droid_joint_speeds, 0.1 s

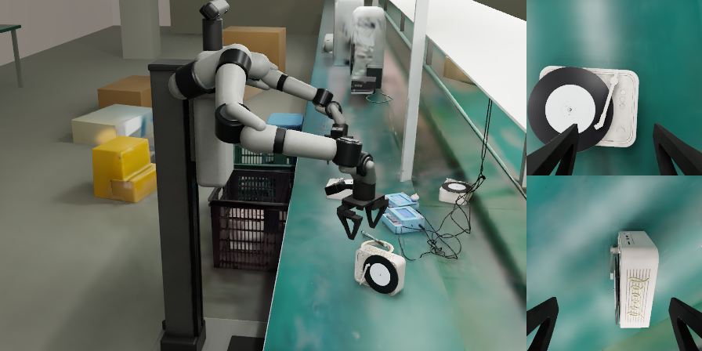R joints -25 62 -18 -88 -36 -53 -76, 485 -370 161, 1 0 -100, 59 81 1, 89. L joints 12 80 4 -119 8 -1 -71, 408 285 119, -4 -47 -88, -100 9 0, 60. Torso joints 640. Base. Camera 430 -1850 840, -13 93 -34, 99 13 0

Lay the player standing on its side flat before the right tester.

[0.00, 0.00, 0.00, 0.00, 0.00, 0.00, 0.00, 0.01, 0.00, 0.00, 0.00, 0.00, 0.00, 0.00, 0.00, 0.34, 0.000, 0.052, 0.008, 0.00]
